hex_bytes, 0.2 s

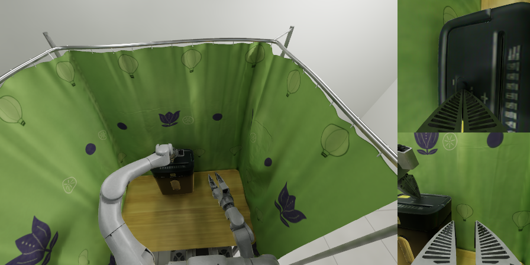R 85 1009 580, -29 24 93, 95 0 30, 38. L -199 1021 741, -3 87 50, 6 50 -86, 0. Camera 1428, -1 72 69, 100 1 0

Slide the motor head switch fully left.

800800800800800800ABB7CF7FF800800800800FFF
